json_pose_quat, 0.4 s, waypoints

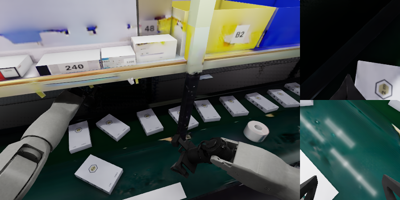R 499 -56 119, 30 53 -79, 87 -49 0, 89. L 858 376 111, 52 -29 -81, -49 -87 0, 0. Base. Camera 156 59 717, 78 1 -62, 1 -100 0
{"right": {"position": [0.499, -0.056, 0.119], "rotation": [0.164, -0.817, -0.478, -0.277], "gripper": 0.089}, "left": {"position": [0.858, 0.376, 0.111], "rotation": [0.078, 0.919, -0.242, 0.301], "gripper": 0.000}, "base": [0.000, 0.000, 0.000]}

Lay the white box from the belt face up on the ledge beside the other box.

{"right": {"gripper": 0.033}, "left": {"position": [0.858, 0.379, 0.080], "rotation": [0.079, 0.920, -0.241, 0.299]}}
